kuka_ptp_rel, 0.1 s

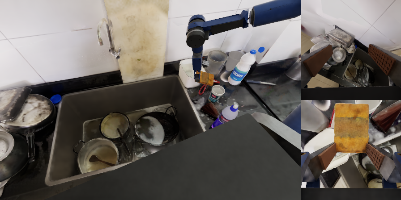R joints -13 30 -100 -99 -81 2, 459 -491 148, 0 -31 -95, -80 57 -19, 60. L joints -96 -74 -146 105 -129 152, 328 520 484, 80 -2 -60, 27 -88 40, 75. Torso joints 238. Base. Head -21 55. Camera 17 -23 730, 54 -21 -81, -38 -93 -1

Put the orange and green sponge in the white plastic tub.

R: PTP_REL {A1 1.76, A2 -0.31, A3 5.41, A4 4.17, A5 1.14, A6 5.55}
R: GRIP(53.6)
